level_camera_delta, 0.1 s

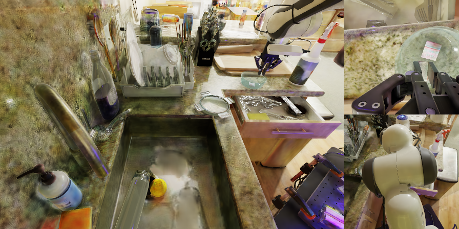R 485 427 795, 1 100 6, -99 0 11, 17. Camera 665, 2 68 73, 100 -3 0

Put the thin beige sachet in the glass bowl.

R481507529500497500483
